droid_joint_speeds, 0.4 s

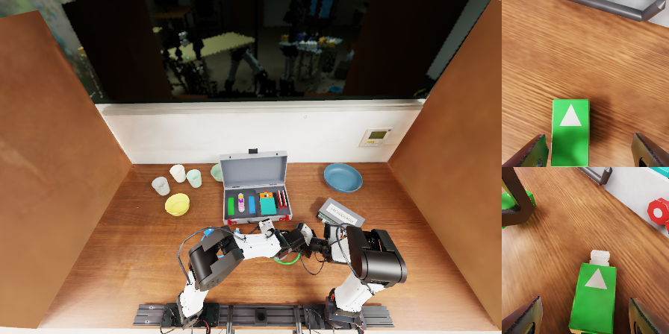R joints -7 98 18 25 -53 -49, 277 -145 18, 44 76 -49, 86 -50 -1, 52. L joints -61 113 70 -38 -34 -81, 262 -30 31, 52 17 -84, 37 -93 5, 52. Camera -75 20 878, 68 2 -74, 1 -100 -2

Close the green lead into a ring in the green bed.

[0.00, 0.00, 0.00, 0.00, 0.00, 0.00, 0.44, 0.00, 0.00, 0.00, 0.01, -0.02, -0.01, 0.45]
